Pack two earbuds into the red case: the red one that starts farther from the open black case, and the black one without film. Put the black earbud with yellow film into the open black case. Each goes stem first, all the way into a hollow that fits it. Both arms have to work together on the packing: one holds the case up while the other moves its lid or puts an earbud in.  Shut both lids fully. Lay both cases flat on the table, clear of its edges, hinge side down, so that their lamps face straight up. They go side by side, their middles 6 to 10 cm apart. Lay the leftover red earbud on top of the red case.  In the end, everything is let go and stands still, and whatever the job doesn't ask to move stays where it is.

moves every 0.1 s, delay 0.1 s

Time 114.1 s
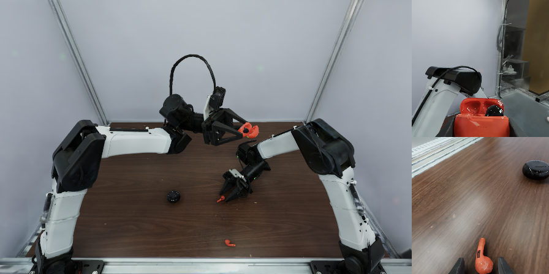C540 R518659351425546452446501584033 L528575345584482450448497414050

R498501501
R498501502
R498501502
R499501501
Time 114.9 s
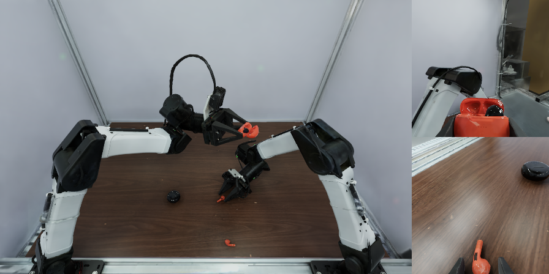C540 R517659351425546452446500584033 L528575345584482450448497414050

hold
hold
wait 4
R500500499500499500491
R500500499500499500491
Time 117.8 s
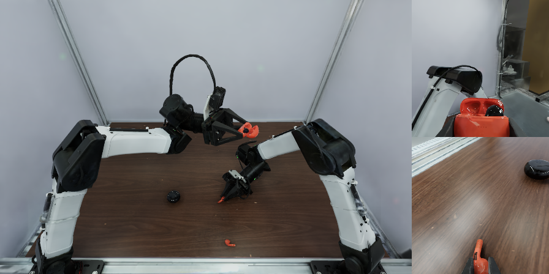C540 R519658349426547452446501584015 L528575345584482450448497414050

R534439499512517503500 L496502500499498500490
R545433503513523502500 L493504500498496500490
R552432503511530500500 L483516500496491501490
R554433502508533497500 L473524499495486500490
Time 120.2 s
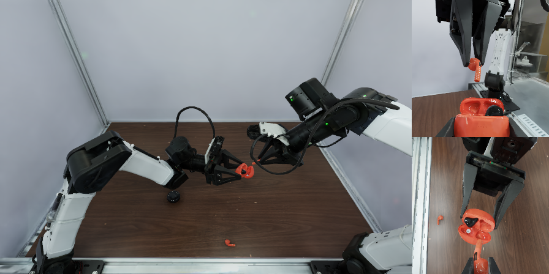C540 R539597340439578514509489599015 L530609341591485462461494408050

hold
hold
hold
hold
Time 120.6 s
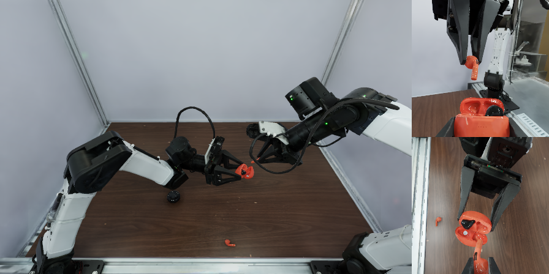C540 R539596341438577515509488599015 L530609341591485462460494408050

hold
R498502500500499499500
R496503501501497497500
R493506502501496496500
R492508504502495495500
R493510504501496495500
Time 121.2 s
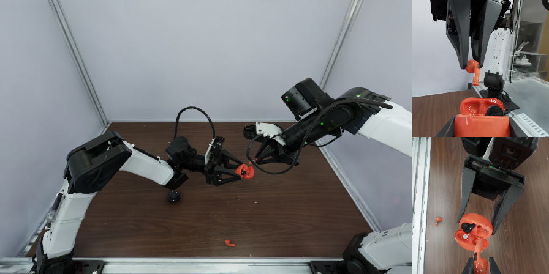C540 R537598341440579513507489599015 L530609341591485462460494408050

R495509504500497495500
R496507504500498496500
R497505504500498497500
R498506502499498497500
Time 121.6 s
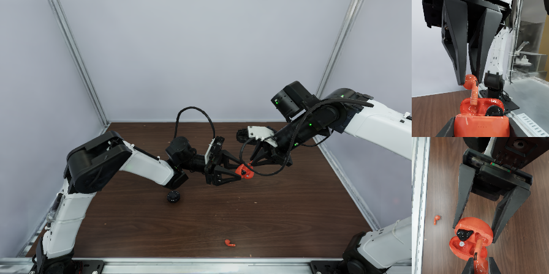C540 R535601342443581511505490599015 L530609341591485462460494408050

R499503501
R499503501
R499504500500498498500
R499503500
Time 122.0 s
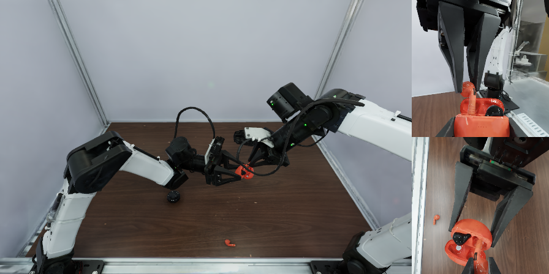C540 R534603343444582509504491600015 L530609341591485462460494408050

R499503500
R500502500
hold
hold
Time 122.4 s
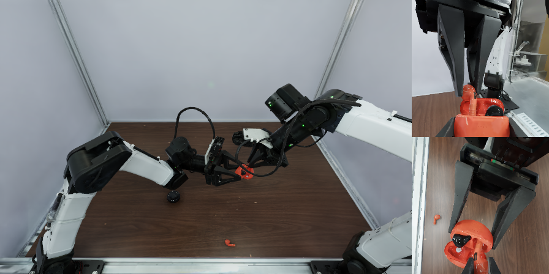C540 R534604343445583509504492600015 L529609341591485462460494408050

hold
R500501500500498499500
R499502500
R497503500499498499500
R496504499498498498500
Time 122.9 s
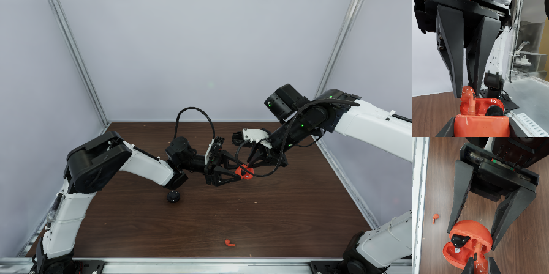C540 R533604343445583508502492600015 L529609341591485462460494408050

R494504499498498498500
R494505498497498498500
R494506499497499498500
R495508501497499498500 L500497500
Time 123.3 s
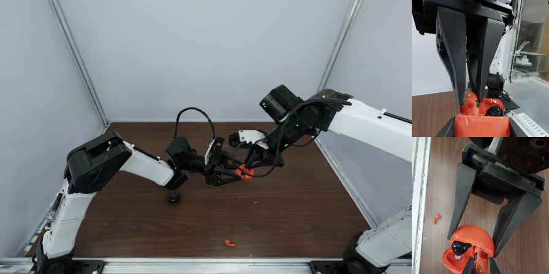C540 R531605343446584506500493600015 L529610341591485462461493408050

R496507501 L500497500
R498503500 L500497500
L500497499
L500497499
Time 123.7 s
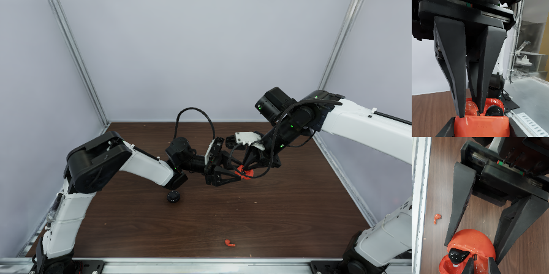C540 R530607343448585504499495600015 L529610341591485462461493408050

L500497500
L500497500
L500497500
L501498500
L501498500
L500498500
L500498500
L500498500
L501498500
L500498500
L500498500
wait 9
R500500500500500500514
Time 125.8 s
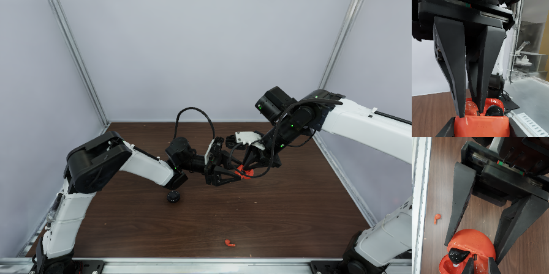C540 R530607343448585504499495600015 L529610341591485462461493408050

hold
hold
R500500501500500500492 L500498501
R501499500501501501491
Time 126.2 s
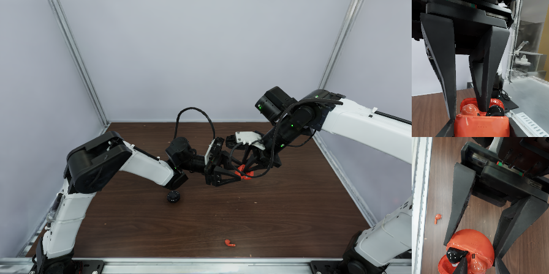C540 R530607343448585504499495600027 L529610340591485461460493409050

R502496500501501501494
R508488497504501503500
R513480495506502505500
R516475493511498506500
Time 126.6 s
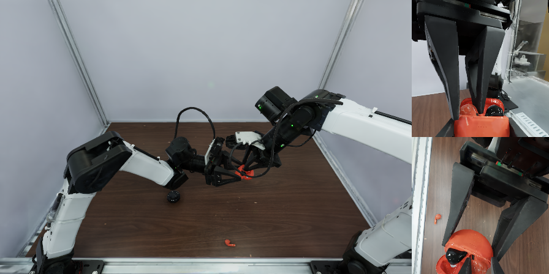C540 R530606343447585504499494600020 L529609340591485461460494409050

R519475492515493505500
R515487494520484500500
R510499497524476495500
R507508499527471491500
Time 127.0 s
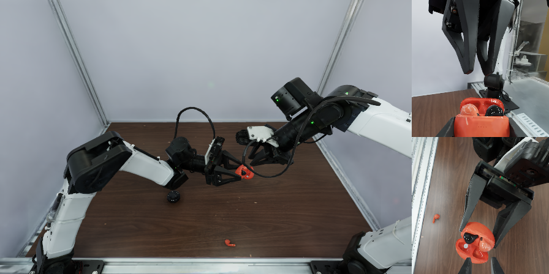C540 R533597340441580511492480598020 L530609341591485462460494408050

R506511499530468490500
R505509498532466490516
R505506499533465491516
R504502501534464491523
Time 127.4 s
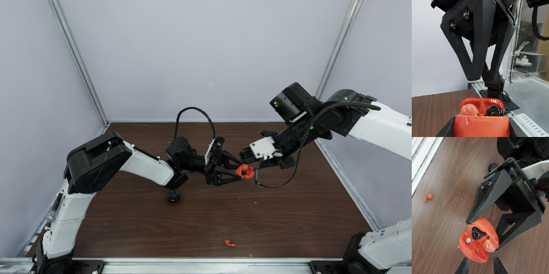C540 R534601338445583513458459581035 L530609341591485462460494408050

R503502502535464491513
R502503502532467492518
R503504502530470493511
R503502504523479495507
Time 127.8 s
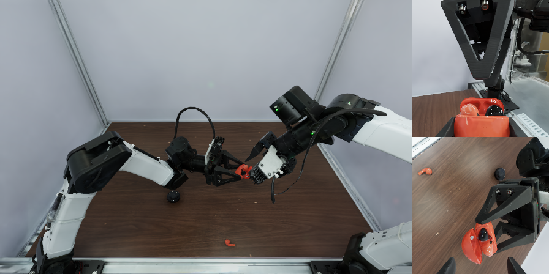C540 R534601337446583516434447554054 L530609341591485462460494408050

R503501504517486497500
R502500504511492498500
R502501504508496499500
R502501504506498499500
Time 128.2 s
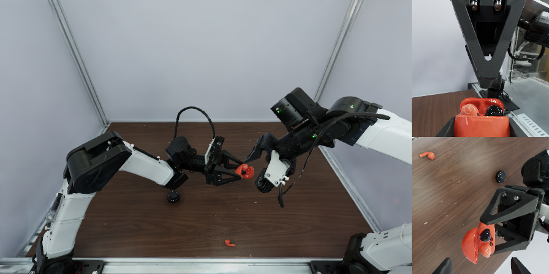C540 R535601337446582519426443536057 L530609341591485462460494408050

R502501503505500500500
R502501503504500500500
R502500502
R501499502
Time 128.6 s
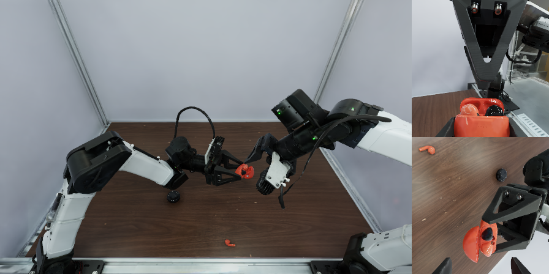C540 R535602338446582521425442533057 L530609341591485462460494408050

hold
hold
hold
hold
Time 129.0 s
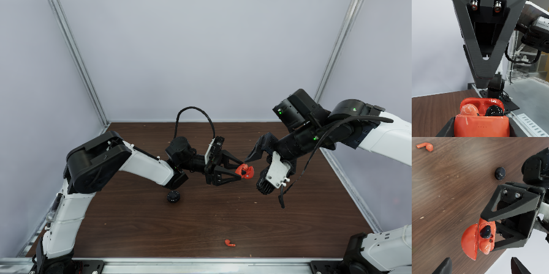C540 R535602338446581522425442532057 L530609341591485462460494408050

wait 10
R497505500
R494510501
R489518504499501499500
R483523507
R480522508
R480519509
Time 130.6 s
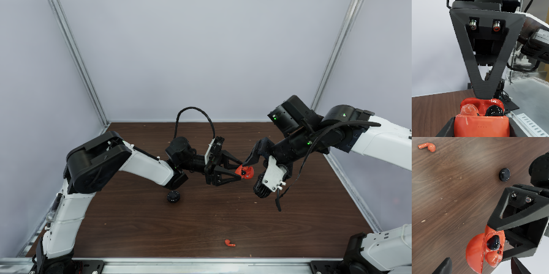C540 R534607338448583521424444532057 L530609341591485462460494408050

R483507509501503502500
R485499508502503502500
R487495506501502502500
R488493505
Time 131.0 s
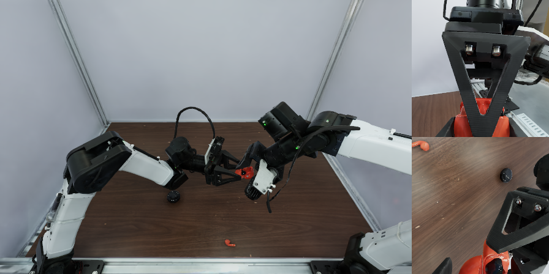C540 R530611340448583521424444533057 L530609341591485462460494408050

R489488505
R490483505502501502500
R493480503502501502500
R496481501
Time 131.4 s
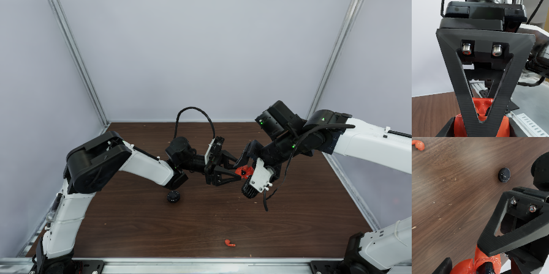C540 R528609341447582521425443533057 L529609341591485462460494408050

R497482500
R497481501
R497480501
R497479501
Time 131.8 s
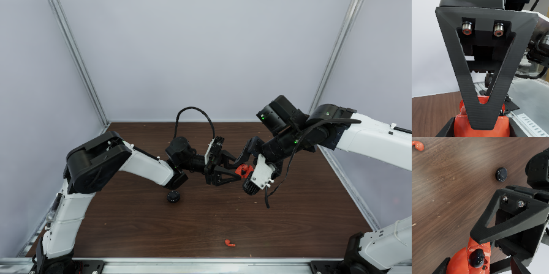C540 R529607341448583521424444533057 L529609341591485462460494408050

R499478500
R501479499
R507478497
R513478495
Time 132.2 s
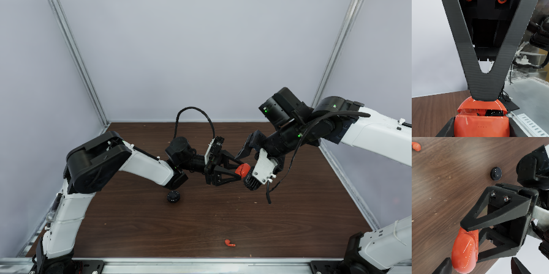C540 R529602341447582522425443533057 L529609341591485462460494408050

R512481495
R509484496
R506487498
R503489499
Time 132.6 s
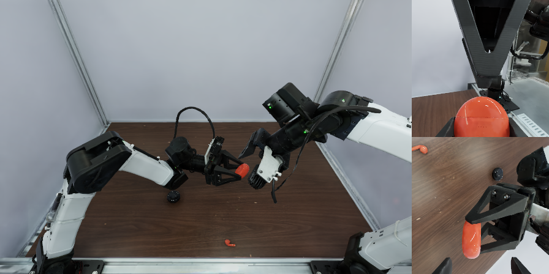C540 R531599339448583521424444534057 L529609341591485462460494408050

R502488500
R501488500
R501489500
R501493500
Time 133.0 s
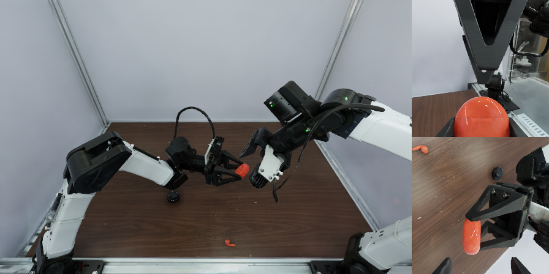C540 R532598339448583522425444534057 L529609341591485462460494408050

R501497499
hold
hold
hold
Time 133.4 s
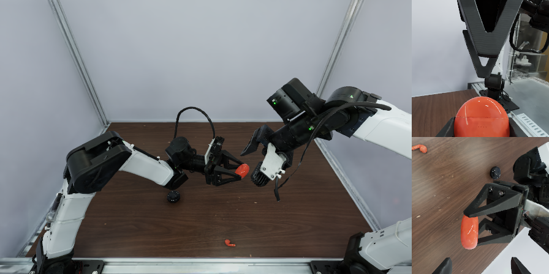C540 R532596339448582522425443534057 L530609341591485462460494408050

R498501498498503501500 L497504500499498502490
R498502495497506502500 L493507499498495504490
R496506488493514504500 L483516498497487510490
R495509483489523505500 L475519499497479514490
R493517477484532507493 L466525500498471520490
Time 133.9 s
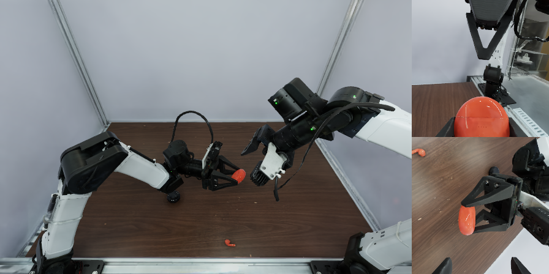C540 R532596337447582523428442539057 L526615339594491467466486407050

R492523477481540508493 L462531502499465525490
R491529481478545509490 L460542503499462530490
R490531484477548510494 L458551503498461534490
R489534487476551511491 L455558506497461537490
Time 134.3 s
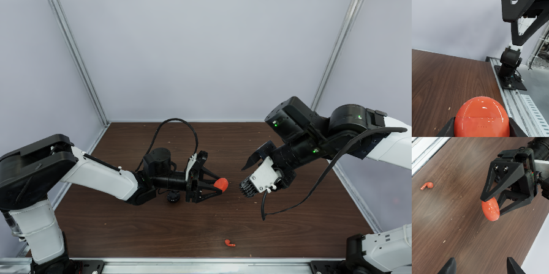C540 R530601327449583523447448567048 L512621335599513495498478403050

R488538488475552511494 L451562507497460539490
R488543488475552511491 L446563508496460540490
R488547488475552511494 L442563508496460540490
R488554487475552509495 L442561510496463537490
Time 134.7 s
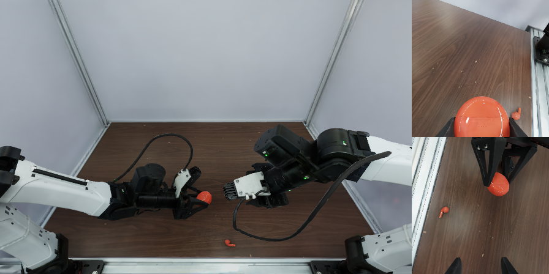C540 R528613321453585523484467593037 L500634333585545525537482409050

R487560485475552508500 L443559510496465533490
R487567485477551506500 L454554510497472526490
R488573484479550505500 L465548509499479518490
R489569488484544504500 L479541508500486511490
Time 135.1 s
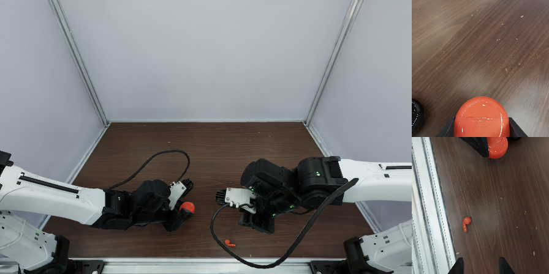C540 R526630314460589520527491596034 L486649333559568544564494423050

R489564492488538505500 L487536506501491507490
R489549499494527505500 L497522506502495502490
R490538503498519505500 L504511506503497498490
R491522505501511505500 L507503506503497497490
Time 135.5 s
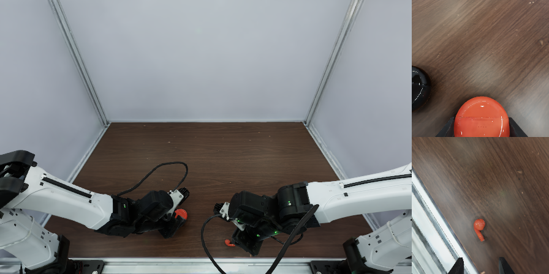C540 R524648310466592518555504583034 L480660334548575546570500429050

R494514505502507503500 L507502506503498497490
R498510504503505502500 L505502505502498498490
R502510503503504500500 L505502505502498499490
R503511503503503499500 L504503504
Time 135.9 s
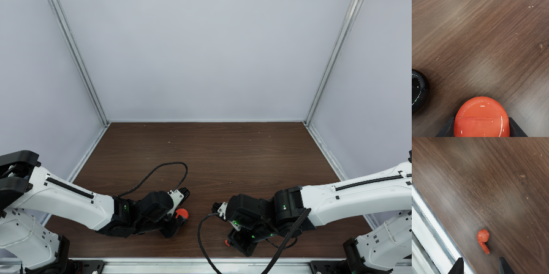C540 R521650310462591519559508580034 L481660334549573547570499429050

R505512503503503498500 L504503504
R505511502503502497500 L504502504
R503507501502502498500 L503501502
R501502501 L501501501
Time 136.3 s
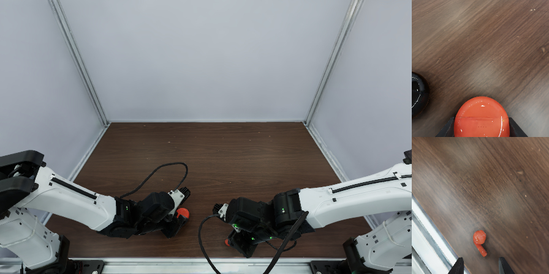C540 R522653311464591522561505579034 L481660335549572549572499430050

hold
hold
hold
hold
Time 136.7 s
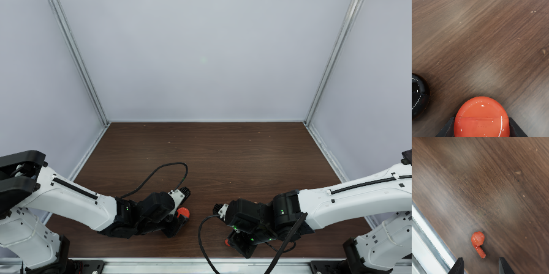C540 R522653311464591523562505578034 L482660335549572550572500430050

hold
hold
hold
R499502499 L499501499499501500504
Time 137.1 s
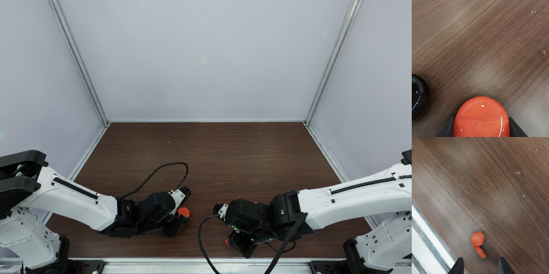C540 R522653311464591523562505578034 L482660335549572550572500430050

R497505499500499498500
R494510500499499496500 L499501499499500500515
R491515500499499494500 L499501498499501500515
R488514501499499495500 L500500499500501500522
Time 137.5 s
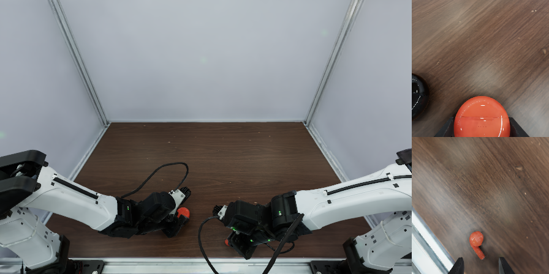C540 R523656311468592522562503578034 L481660335548572550572500430058

R484508502499499497500 L501499500500500499511
R484504503500500499500 L500495499500500499507
R485502503500500499500 L499492497
R487500503 L496486495
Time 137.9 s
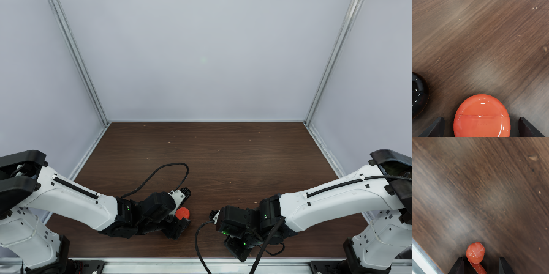C540 R521661311474594521562500578034 L481660335548573549572500430074

R491500502 L494481494
R494500502 L495477494
R496500502 L496480496
R496500502 L496485497
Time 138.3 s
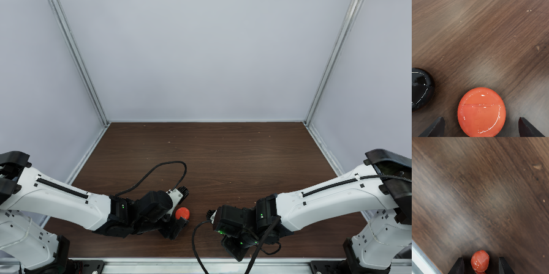C540 R519661312474594521562500578034 L480656333548573548571500430074

R496500501 L496487497
R497500501 L497486497
R497500501 L499483498502499498500
R498500501 L499483499502499497500
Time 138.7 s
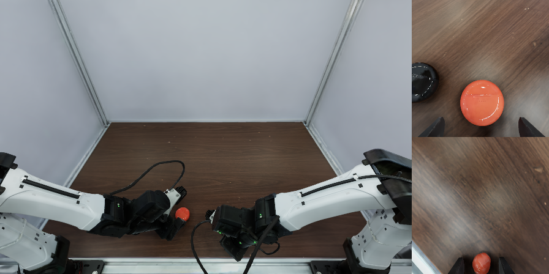C540 R519661312473594521562500578034 L478655332547574547571500429074

L500485500502499497500
L500485502502498497500
L501487502502498497500
L502489503502498498500
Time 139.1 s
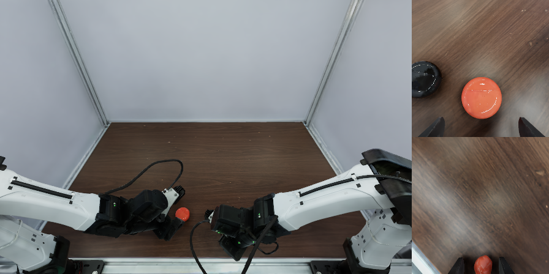C540 R518661312473594521562500578034 L477653331547574547571500429074

L503489503503499497500
L504488504503499497500
L505488504503499496500
L505489504503499497500
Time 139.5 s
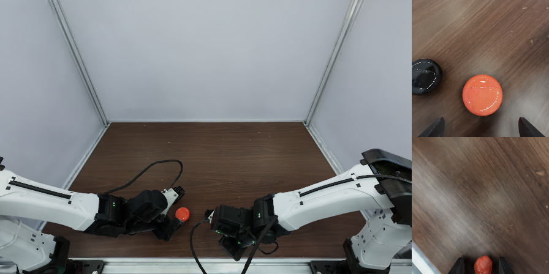C540 R518661312473594521562500578034 L477653330547575547571500429074

L504491503503499497500
L504494503
L502497502
L502498502
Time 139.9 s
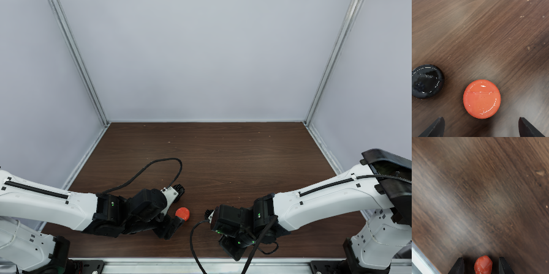C540 R518661312473594521562500578034 L477651331548573549571500430074

L502498501
L501499501
hold
hold
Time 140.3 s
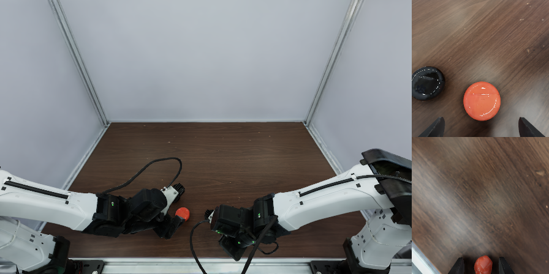C540 R518661312473594521562500578034 L478650331549572549571500430074

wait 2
L499501499
L499501499
hold
L499502499
L499502499
L499502499
L499502500
L499502499
hold
L495501500
L491500502
R501500500500500500490 L479497505
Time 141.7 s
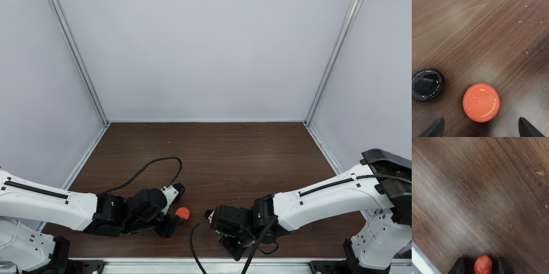C540 R518661312474594521562500578034 L478650332549571550571499430074

R501500500500500500490 L467497507
R501500500500500500483 L452499510498501504500
R500500500500500500489 L445501510497502505500
R500500500500500500488 L443503508497504507500
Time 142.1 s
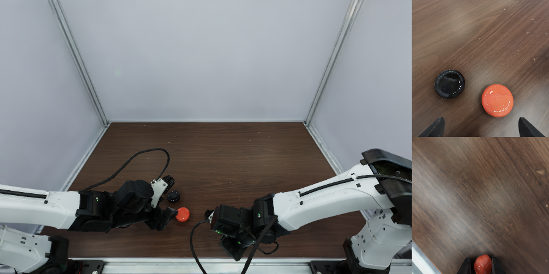C540 R518661312474594521562500578019 L470644336551568553574497433074

R500500500500500500494 L442506505496506508500
R500499500500500501495 L446509501495507508500
R500497501500500502495 L448511498494508508500
R498490501500500504505 L458514494493509508500
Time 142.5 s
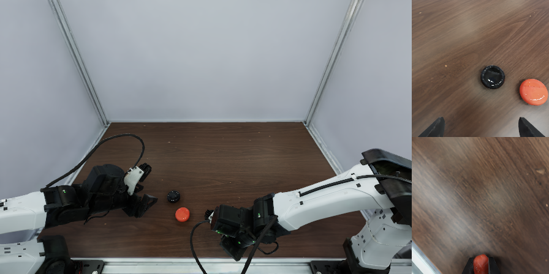C540 R518661312474594521562500578015 L451638344549566557577499436074

R497483502501499506500 L466515491493510507500
R486473509501498507500 L481517487492510506500
R473465517502496509500 L491516486493510504500
R452463530501493507500 L499514486494509502500
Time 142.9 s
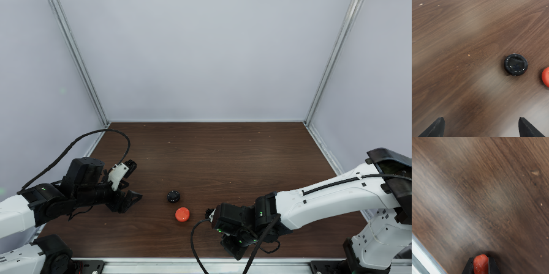C540 R518658313473594521562500579015 L442639345547569555576500435074

R435462538501490506500 L500512489495507502500
R428470541500488502500 L500510491495505501500
R432478540500486498500 L500511492495504501500
R444487532499486497500 L500510492495503501500
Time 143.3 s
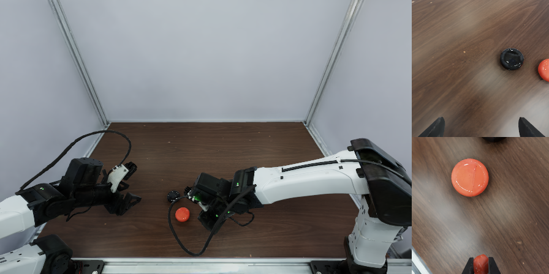C540 R499648326467592522558501581015 L442639344548570553573500432074

R452492526499487497500 L500510493496503501500
R470501515498490498500 L500509494496502501500
R480506508498492499500 L499508495497502501500
R490506502498494500500 L499506496
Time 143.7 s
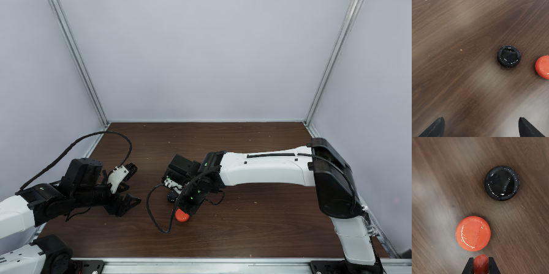C540 R485647336469593520551498586015 L442640343550571550572499430074

R492502501499496502500 L499504498
R490496501499497504500
R490493502499498505500
R490493502499498505500
